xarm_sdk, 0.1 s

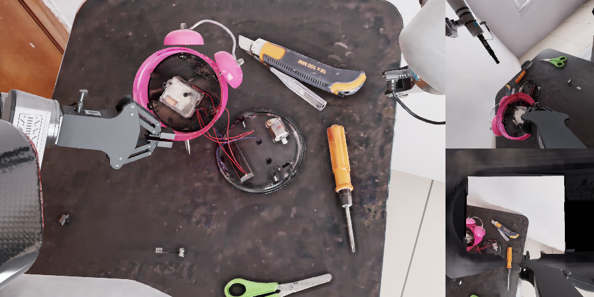R 357 -246 153, 33 5 -94, 13 -99 0, 37. L 335 62 71, 15 -77 -62, -69 37 -62, 4. Camera 1 -200 847, 37 22 -90, 8 -98 -20
right.set_servo_cartesian([356.9, -246.3, 153.1, -179.9, -19.7, 7.6])
right.set_gripper_position(473)
left.set_servo_cartesian([335.4, 61.7, 71.2, -134.8, -28.8, -143.7])
left.set_gripper_position(57)

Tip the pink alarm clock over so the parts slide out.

right.set_servo_cartesian([357.0, -246.5, 153.1, -179.9, -19.7, 7.6])
right.set_gripper_position(488)
left.set_servo_cartesian([337.7, 54.0, 70.1, -131.0, -21.3, -149.3])
left.set_gripper_position(0)
